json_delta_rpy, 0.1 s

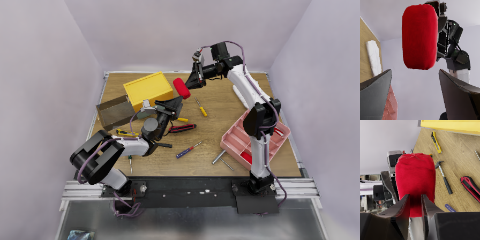R 407 12 267, -3 94 -35, 35 -32 -88, 15. L 342 43 239, 91 -37 18, -19 0 98, 71. Camera -111 44 854, 50 -1 -87, -1 -100 0

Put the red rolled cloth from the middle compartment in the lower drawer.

{"right": {"grip": 0.00}, "left": {"position": {"x": 5.4, "y": -1.7, "z": 2.8}, "rotation": {"roll": 0.0, "pitch": -0.1, "yaw": 0.2}}}
